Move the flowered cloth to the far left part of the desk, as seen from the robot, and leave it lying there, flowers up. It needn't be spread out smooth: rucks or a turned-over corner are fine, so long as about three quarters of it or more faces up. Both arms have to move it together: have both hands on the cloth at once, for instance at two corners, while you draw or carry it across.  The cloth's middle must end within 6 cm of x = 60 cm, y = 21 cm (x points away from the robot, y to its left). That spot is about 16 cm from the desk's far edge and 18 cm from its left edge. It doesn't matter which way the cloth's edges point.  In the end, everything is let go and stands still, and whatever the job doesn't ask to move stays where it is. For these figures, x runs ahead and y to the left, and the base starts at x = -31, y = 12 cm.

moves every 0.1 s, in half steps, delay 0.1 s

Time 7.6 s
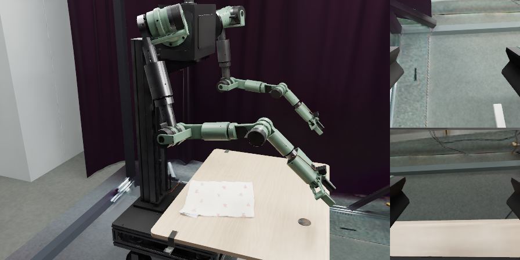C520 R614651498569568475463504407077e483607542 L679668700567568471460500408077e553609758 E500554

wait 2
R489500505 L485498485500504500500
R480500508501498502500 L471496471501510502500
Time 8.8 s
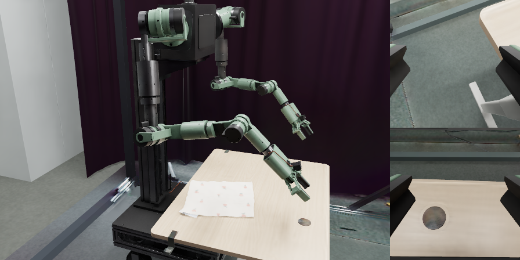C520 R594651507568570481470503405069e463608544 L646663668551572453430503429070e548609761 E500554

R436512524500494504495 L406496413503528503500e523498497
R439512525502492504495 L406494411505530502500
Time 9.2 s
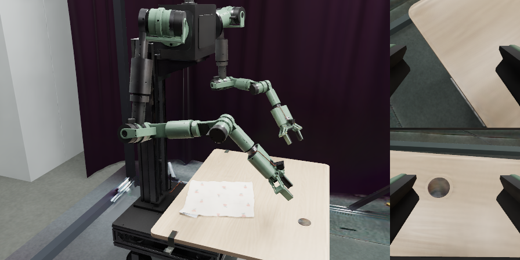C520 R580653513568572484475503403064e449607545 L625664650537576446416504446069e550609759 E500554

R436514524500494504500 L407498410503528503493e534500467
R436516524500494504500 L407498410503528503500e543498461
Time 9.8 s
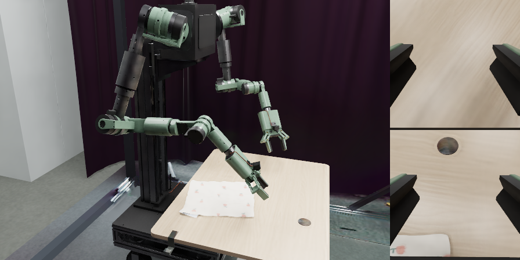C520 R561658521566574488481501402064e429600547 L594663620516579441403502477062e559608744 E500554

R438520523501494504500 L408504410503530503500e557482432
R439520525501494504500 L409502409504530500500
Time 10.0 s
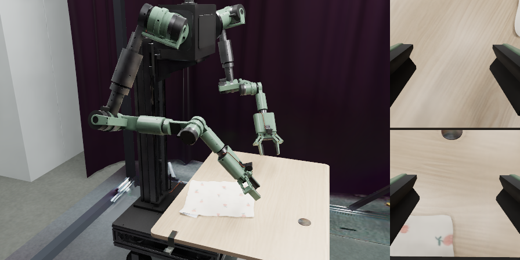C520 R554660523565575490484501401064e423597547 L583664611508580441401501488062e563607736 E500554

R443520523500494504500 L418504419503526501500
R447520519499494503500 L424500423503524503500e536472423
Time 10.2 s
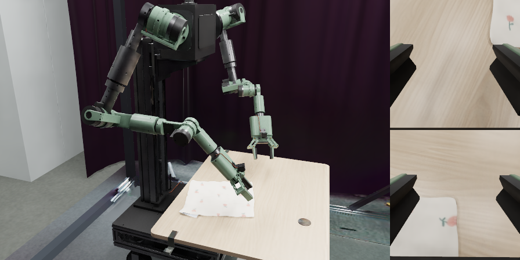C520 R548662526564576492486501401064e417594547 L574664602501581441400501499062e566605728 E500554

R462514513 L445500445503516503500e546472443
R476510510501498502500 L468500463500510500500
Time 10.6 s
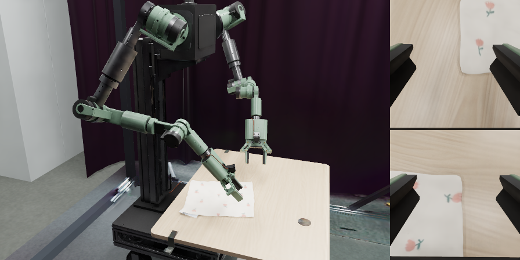C520 R541664528564577493488501401064e411590547 L564664591494582443401500510062e572600717 E500554

Le510496498
hold
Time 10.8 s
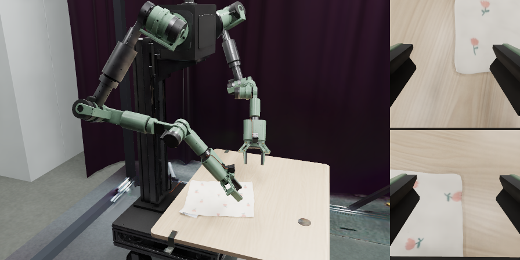C520 R540664528564577493489501401064e410590547 L563665591494582443401500511062e572600717 E500554

hold
hold
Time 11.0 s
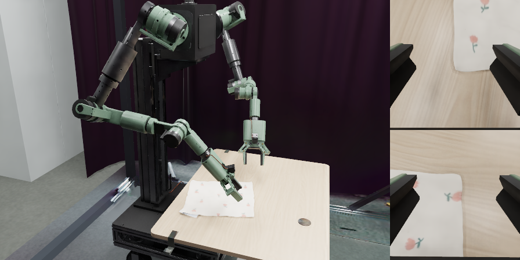C520 R540664528564577493489501401064e410590547 L563666592493582444401499511062e573600717 E500554

R504514498500502500492 L499514492500502500495
R509528496500502500492 L498526486500502500495
R514548492498502501485 L496542480500502500487
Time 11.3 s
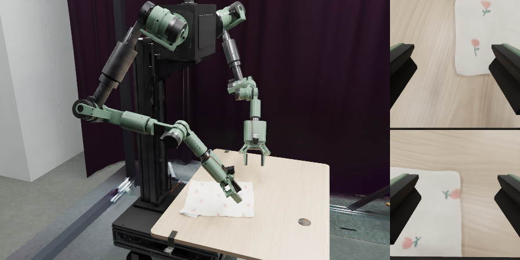C520 R540666528563577493488500401058e411590547 L563667590493582443401500511058e573600716 E500554

R522560491500504500492 L494558474500504500491e519482468
R520558492501504502487 L496558474502504499486e524478464
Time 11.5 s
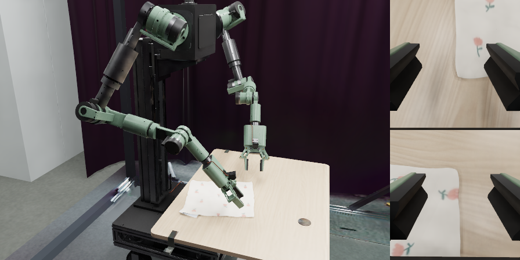C520 R542672527563577492487500401049e413592548 L562672588493582443401499512050e573599713 E500554

R520552492500502500493 L498552475501504497493
R514538497500500500492 L497536486500502500493
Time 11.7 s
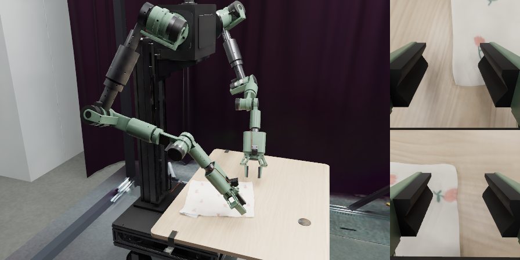C520 R544678526563577491486500401041e417594548 L562679585492582444401500513041e574597710 E500554

R504524498 L498522496
R502514499500500500495 L500516500500500500495e521490494
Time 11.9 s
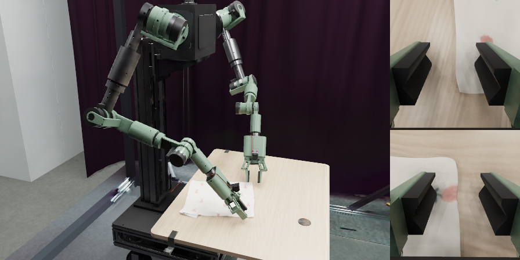C520 R545682526562578491486500401037e419595548 L562682584492582444401500514038e574596707 E500554

R500510500 L500510500500500500495e526488494
R500502500499500498479 L503504501499500498479
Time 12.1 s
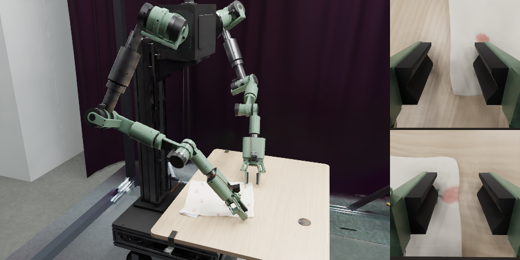C520 R545684526562578491486500401034e419595547 L561683584492582444401499514034e575595707 E500554

R500496500499500498482 L502496499500498500482
R500498500500500500475 L498498501500500500476e520490496
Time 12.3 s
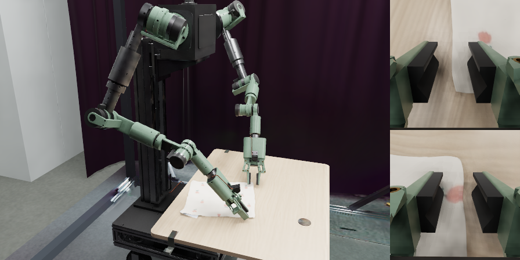C520 R546683526563577491486500401018e419596547 L562683584493582443401500514018e577594707 E500554

R502500499500500500490 L500500500500500500490e524488495
R500500500500500500492 L504498500500500500493
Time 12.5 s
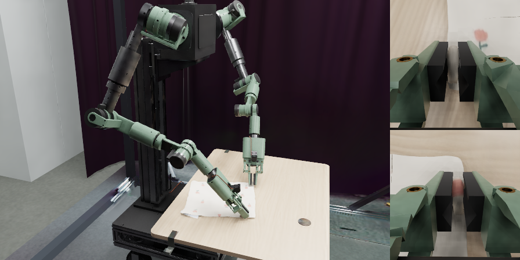C520 R546683526563577491486500401008e419596547 L562684584492582444401500513008e578594706 E500554

R500498500500500500492 L503498501500500500493
R500492500500500500492 L500494500500500500493
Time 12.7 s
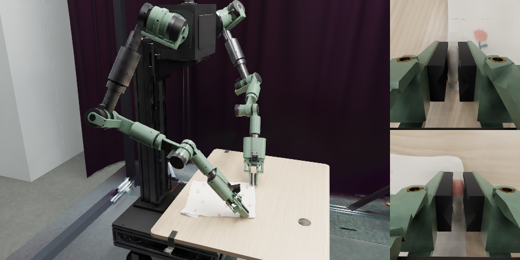C520 R546683526563577491486500401008e419595547 L562683584492582444401500513008e579593706 E500554

R501488502 L500488500e524486495
R501480502 L500480500e530484494
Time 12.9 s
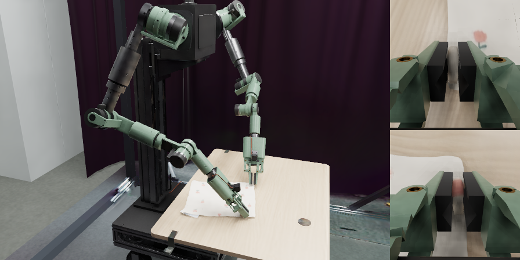C520 R546682527563577492487500401008e419595547 L562683584492582444401500513008e580593706 E500554

R501474502 L502474499
R501478502 L502478499
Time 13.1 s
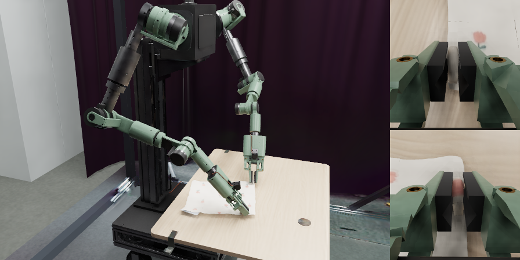C520 R546680527563577492487500401008e418595548 L562680584492582443401500514008e582592706 E500554

R500486500 L500484500
R500492500 L500494500
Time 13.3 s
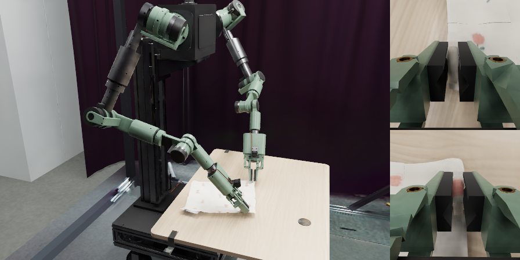C520 R546678527563577492487500401008e418595548 L561678584492582443401500514008e583591706 E500554

Le513490495
Le513492495
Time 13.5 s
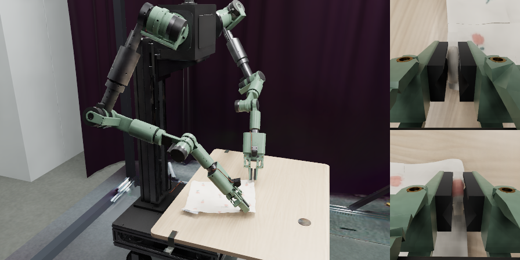C520 R546677527563577492487500401008e418595548 L561677584492582443401500514008e584591706 E500554

hold
hold
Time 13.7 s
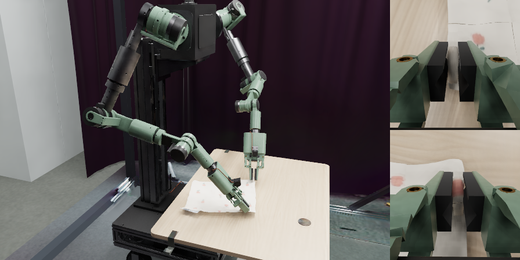C520 R546677527563577492487500401008e418595548 L562678584493582443401500513008e585590705 E500554

hold
hold
hold
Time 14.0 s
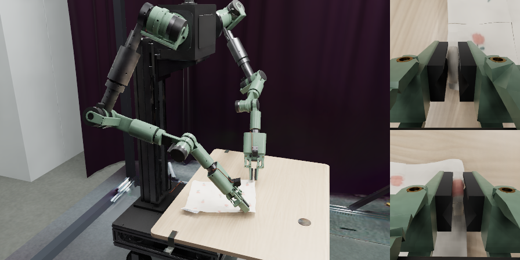C520 R546677527563577492487500401008e418595548 L562677584493582444401500513008e585590705 E500554

hold
hold
R514500507 L515500509
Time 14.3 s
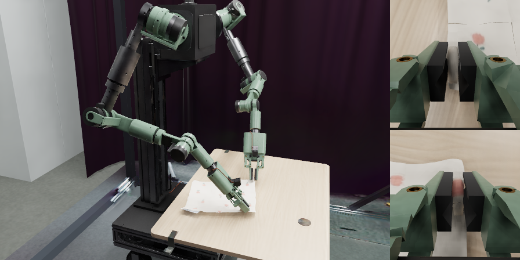C520 R546677527563577492487500401008e418595548 L562677584493582444401500513008e585590706 E500554

R528500517 L530500516
R555500529 L554498527
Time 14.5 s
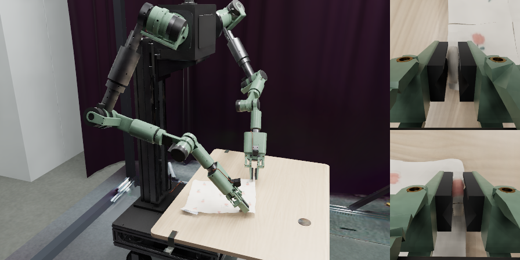C520 R547678528563578491487500401008e420596549 L563677585492582443401500513008e587590707 E500554

R577500540 L572500540
R590496545 L584500546499498498493
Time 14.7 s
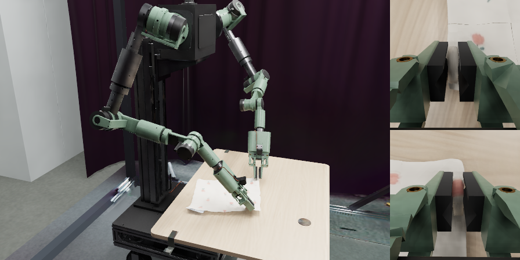C520 R553678531563577491487500401008e425599553 L570677588492582444401500514008e591589710 E500554

R593498548500498500492 L589500548
R596498549 L590500550502498499493e556478546
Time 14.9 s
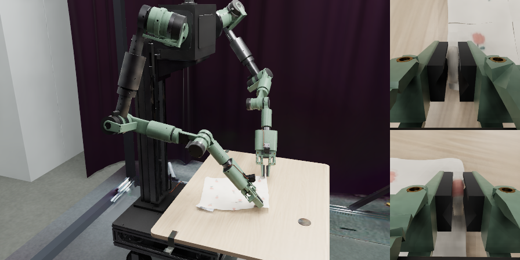C520 R563678536563577491487499401008e434603557 L579678593493582443401500513008e597588715 E500554

R595498548502498499492 L590500550
R593498548 L589500548500496500493
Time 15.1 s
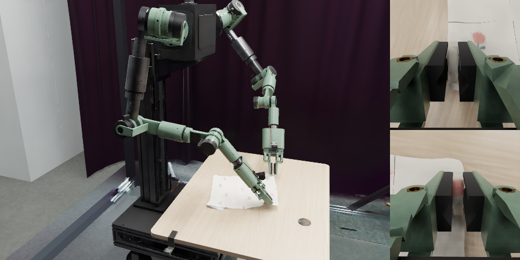C520 R573678541563578492487500401008e444606561 L589677598493582444401500512008e603586720 E500554

R593496548499498498492 L589500548
R594496550e585510508 L590500550
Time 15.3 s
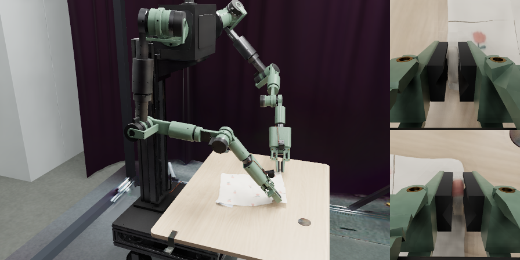C520 R582678545563577492488500401008e453608564 L598678604494582444401500511008e608583725 E500554

R594496550500496500492e586508499 L590500550
R594498546 L587500549500496500493
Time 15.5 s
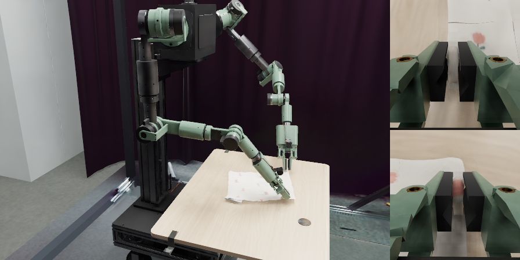C520 R592678552563577493488500401008e462609565 L607677609494582443401500511008e612580730 E500554

R595500548 L589500548
R595500548 L589504548
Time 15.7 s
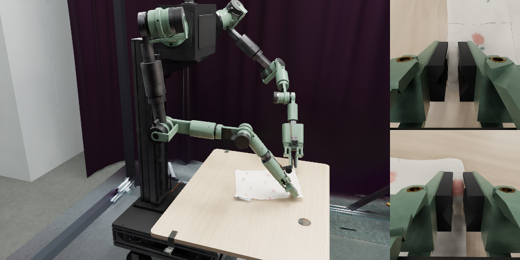C520 R602678556562578493490499401008e472609567 L616677614494582443401500510008e616577733 E500554

R594502550501498497492e589492490 L589506548501496502493
R591508549e589488481 L588508546e513488521
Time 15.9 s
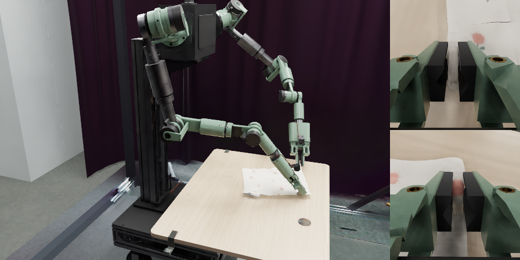C520 R612679562563578494490500401008e481608568 L625678619494582443401500510008e620574736 E500554

R594506544497496499492 L586512547e503498518
R579510539 L571516542
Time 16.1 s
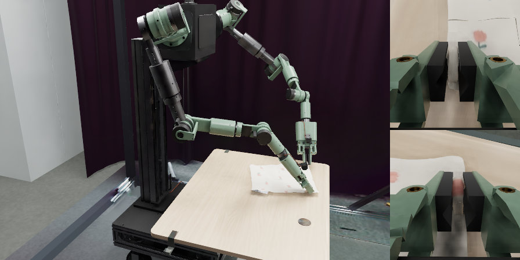C520 R621681566563577494491500400008e490607567 L636678623495582443401501510008e621572738 E500554

R572508538 L561514538501494502493
R549506525e555482486 L543510526
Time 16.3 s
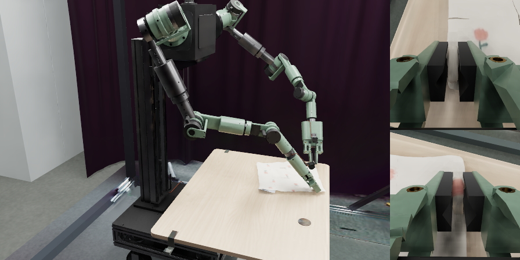C520 R629682571563577494491499400008e499604568 L644679628496582443400502509008e621572738 E500554

R532502515500498500492e537490479 L526508515
R516498508 L514504507
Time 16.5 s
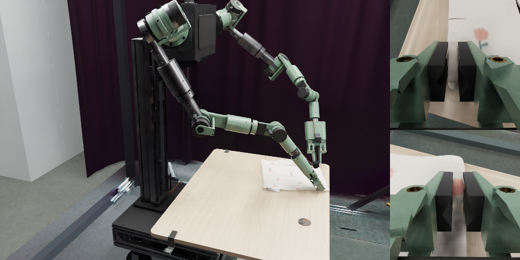C520 R634683574563577495491500400008e505603568 L649681631497582444400502508008e621572739 E500554

R505498502
hold
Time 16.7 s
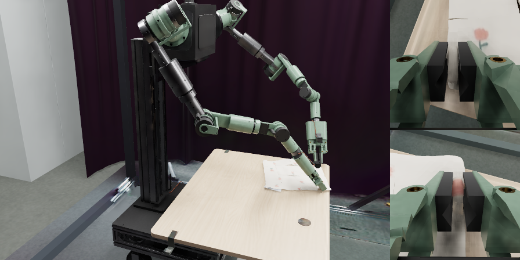C520 R636682574563577495492500400008e507602567 L650681632497582443400501507008e621572739 E500554

hold
hold
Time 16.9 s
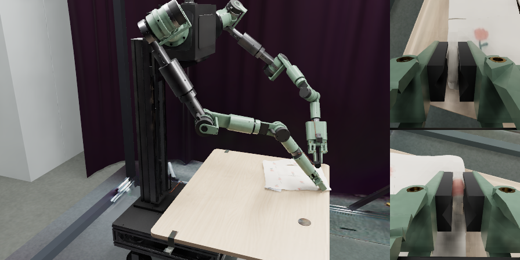C520 R636683575563577495492500400008e507602567 L650681632497582443400501507008e621572739 E500554

hold
R499498498500500500516 L498498501500500500517
R500498500500500500516 L500498500500500500517
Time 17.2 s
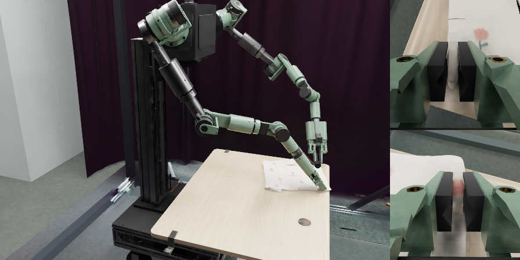C520 R636683575563577495492500400008e507602567 L650681632497582443400501507009e621572739 E500554

R500494500500500500525 L500496500500500500525
R500490500500500500514e500502483 L500492500500500500515
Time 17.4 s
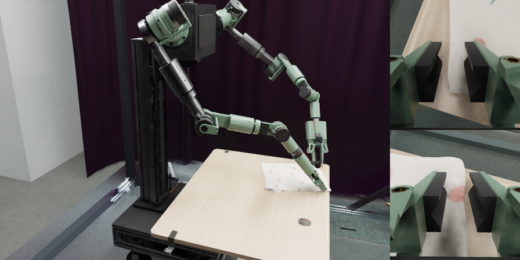C520 R636682575563578495492500400023e507602566 L649680632497582443400501507023e621572739 E500554

R495474498500500500514e491506478 L498472505500500500514
R491458493499498498508 L496456512500500500509
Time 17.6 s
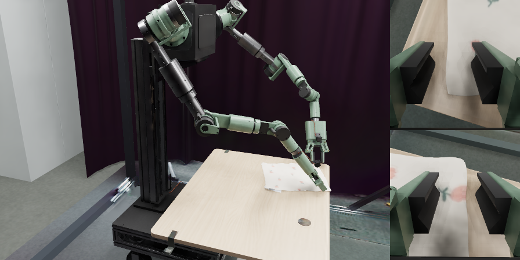C520 R635681575563578495492500400033e506602565 L648679632496582443400500507033e622572740 E500554

R470444484500500500510 L490444534499502498511
R451434475500500500507 L486432551499502498508
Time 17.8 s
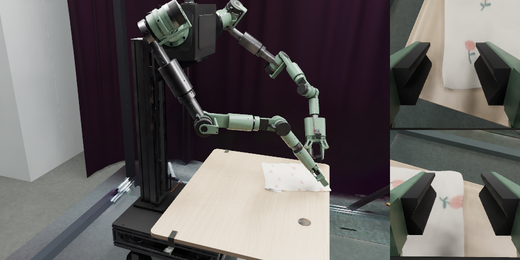C520 R634674574564577495493500400039e504604563 L647674634496582443400500506039e624569746 E500554

R436442465500500500505 L478442569500502500505
R425452459e433520456 L478454584
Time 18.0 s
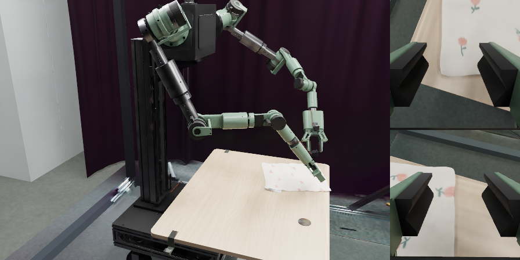C520 R629668571564577496493500400043e498606561 L646667639496582442400500507043e626565754 E500554

R434470464e441516455 L480470573e490490586
R448484467 L484486561e486498566
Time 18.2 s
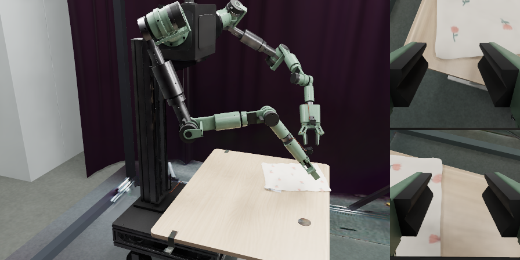C520 R621663566564577495492500400043e491608557 L644662647496582442400500508044e627562764 E500554

R471494486 L490494530
R491500495 L495500509
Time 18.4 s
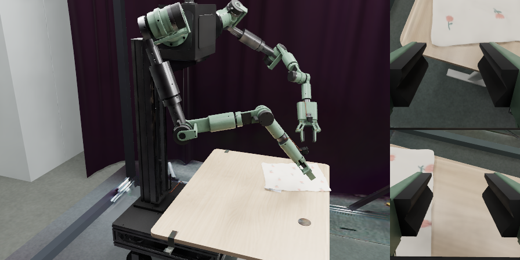C520 R616662564564577495492500400043e487609555 L642661653496582443400500507044e626562770 E500554

hold
hold
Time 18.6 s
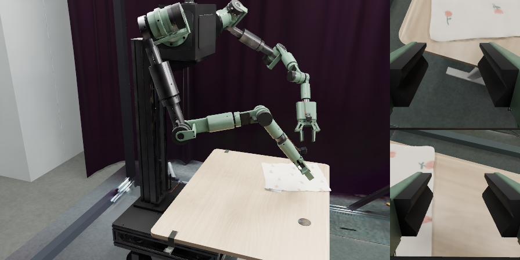C520 R615662564563577495492501400043e486609555 L642661654496582443400500507044e625562771 E500554

hold
hold
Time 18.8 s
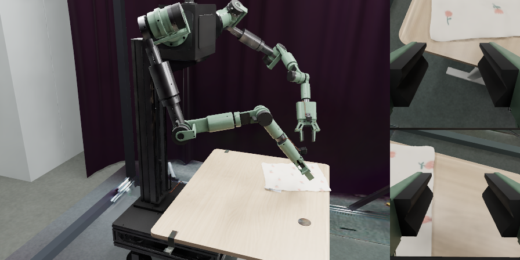C520 R615662564563577495492501400043e486609555 L642661654496582443400500507044e625562771 E500554

hold
hold
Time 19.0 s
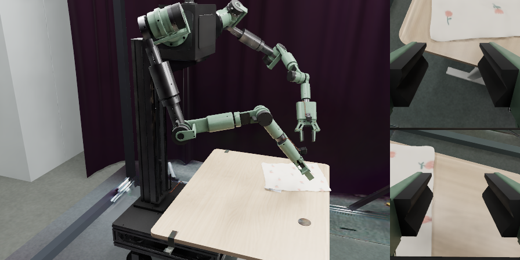C520 R615662564563577495492501400043e486609555 L642661654496582443400500507044e625562771 E500554

hold
hold
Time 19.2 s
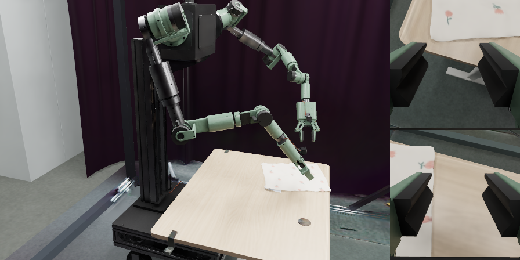C520 R615662564563577495492501400043e486609555 L642661654496582443400500507044e625562771 E500554

hold
hold
